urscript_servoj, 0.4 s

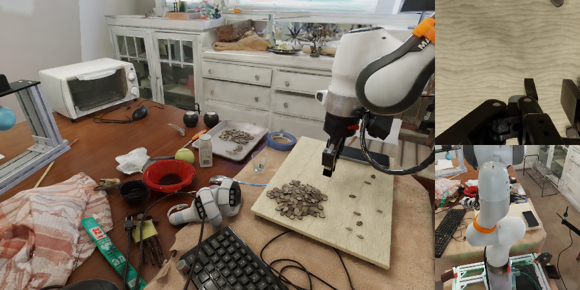R joints 1 2 -14 -149 -1 151 -8, 422 -98 93, -2 -1 -100, 8 100 -1, 27. Camera 382 535 501, 46 -73 -51, -85 -53 0
servoj([0.0255, 0.0310, -0.2508, -2.6078, -0.0161, 2.6293, -0.1318])
rq_move(177)

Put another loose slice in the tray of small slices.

servoj([0.0182, -0.1065, -0.2656, -2.8216, -0.0898, 2.7285, -0.0693])
